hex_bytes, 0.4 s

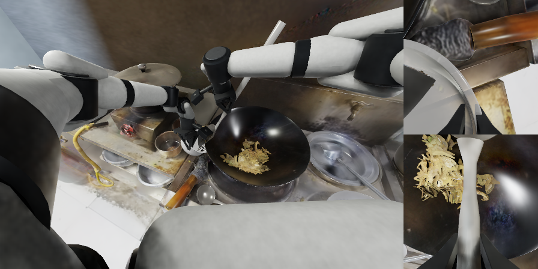R 85 344 447, 28 96 2, -9 1 100, 16. L -66 498 395, 1 93 -37, -63 -28 -72, 7. Base. Camera 678, -2 73 68, 100 3 0

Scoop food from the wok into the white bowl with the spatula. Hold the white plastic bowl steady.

84B8317307EA71C813FFF800800800800800800FFF800800800
